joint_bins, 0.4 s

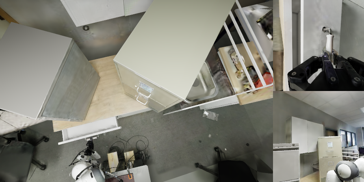R joints 9 54 20 -129 -141 108 69, 511 189 -86, 86 -17 -49, -50 -3 -87, 12. Camera 576 -259 1385, 22 -6 -97, -19 -98 1

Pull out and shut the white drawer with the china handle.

126 135 122 158 126 149 115 0
